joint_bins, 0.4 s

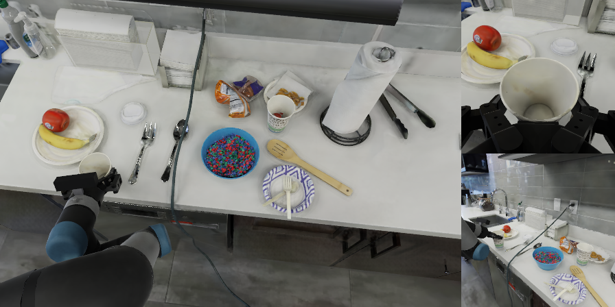R joints -159 -64 132 -213 -100 7, 522 293 98, 82 12 -57, 14 -99 0, 78. Camera 142 -74 950, 46 0 -89, 0 -100 0

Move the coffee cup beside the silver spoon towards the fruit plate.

130 151 128 86 124 125 234
